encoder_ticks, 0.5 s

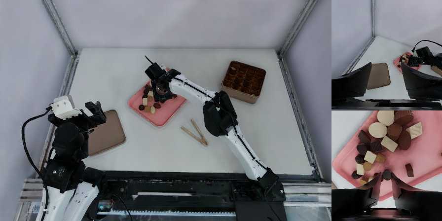R joints 43 149 134 -50 13 27, 430 76 28, 45 13 -88, 25 -97 -2, 25. L joints -15 17 36 -24 -27 -13, 213 324 296, 97 22 -7, 23 -95 21, 90. Camera -178 35 946, 51 2 -86, 2 -100 -1
2541,3748,3569,1484,2190,2356,25,1877,2237,2453,1778,1736,1896,90

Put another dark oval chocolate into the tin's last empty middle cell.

2533,3726,3722,1337,2201,2342,6,1877,2237,2453,1778,1736,1896,90
